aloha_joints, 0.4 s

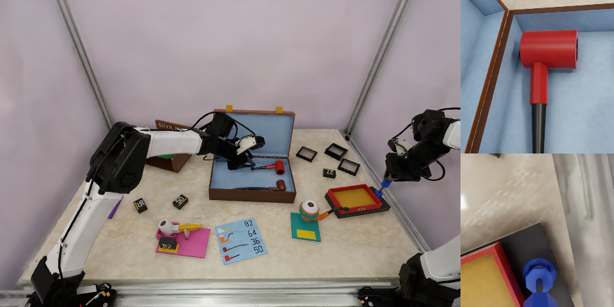R joints -18 86 64 -49 -2 -7, 315 -486 125, 32 -5 -95, -17 -98 0, 21. L joints -39 139 109 -13 26 38, 435 -57 87, 23 -76 -61, -97 -11 -23, 29. Camera -172 28 638, 76 -1 -65, -1 -100 1
[-0.689, 2.418, 1.903, -0.230, 0.457, 0.671, 0.31, -0.315, 1.500, 1.121, -0.863, -0.041, -0.127, 0.23]

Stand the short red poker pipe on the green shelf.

[-0.723, 2.582, 2.089, -0.205, 0.472, 0.681, 0.32, -0.316, 1.534, 1.111, -0.849, -0.038, -0.128, 0.00]
